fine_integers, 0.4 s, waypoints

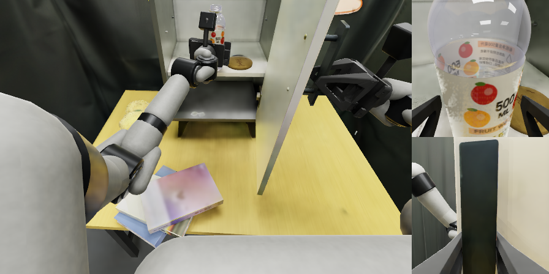R 384 -135 498, -7 95 30, 100 7 1, 30. L 745 31 409, 95 -30 -10, -30 -95 0, 81. Base. Camera 63 60 679, 70 0 -72, 0 -100 0
38439,-13512,49815,-9351,-10152,-12804,2984,74538,3145,40867,21718,-3354,19570,8123,0,0,0

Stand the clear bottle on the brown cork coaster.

38434,-13496,49815,-9351,-10153,-12804,1861,74975,3591,41333,21660,-3332,19734,6373,-1,0,7
